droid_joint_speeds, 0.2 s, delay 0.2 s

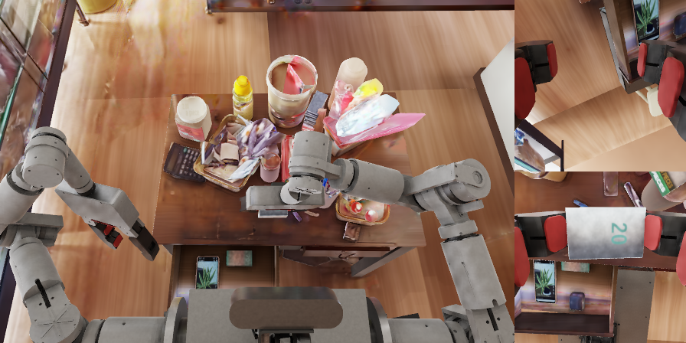R joints 11 104 22 -69 80 104 80, 373 -7 152, 23 9 -97, 4 -100 -9, 63. L joints -150 -52 127 -114 -101 127 -56, 249 393 136, -27 -14 -95, -34 -91 23, 106. Camera 14 46 1226, 40 -1 -92, 0 -100 1

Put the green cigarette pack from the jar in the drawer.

[-0.53, 0.23, -0.24, -0.32, -0.01, -0.35, 0.58, 0.51, 0.00, 0.00, 0.00, 0.00, 0.00, 0.00, 0.00, 0.00]
